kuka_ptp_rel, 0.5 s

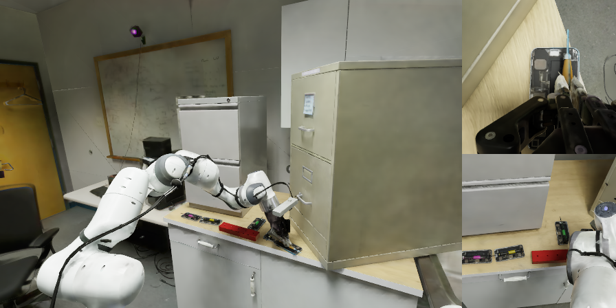R joints 23 49 -43 -90 6 134 -86, 695 -231 24, 1 -45 -89, -96 23 -12, 12. Camera -193 -564 669, 80 56 -23, 57 -82 -4

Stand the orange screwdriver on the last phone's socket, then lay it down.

PTP_REL {A1 -0.08, A2 0.33, A3 0.12, A4 -0.12, A5 0.17, A6 0.59, A7 0.28}
GRIP(0.0)
